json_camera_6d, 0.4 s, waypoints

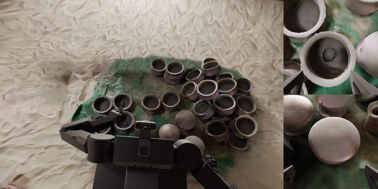R 443 481 1242, -13 -32 94, 99 -12 10, 100. L -160 162 1353, 17 9 98, 90 38 -20, 67. Camera 1498, 2 -52 -86
{"right": {"position": [0.443, 0.481, 1.242], "rotation": [-0.079, -0.939, -0.334, 0.988, -0.118, 0.097], "gripper": 0.100}, "left": {"position": [-0.160, 0.162, 1.353], "rotation": [0.393, -0.920, 0.016, 0.903, 0.382, -0.196], "gripper": 0.067}}

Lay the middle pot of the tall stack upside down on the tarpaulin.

{"done": true}
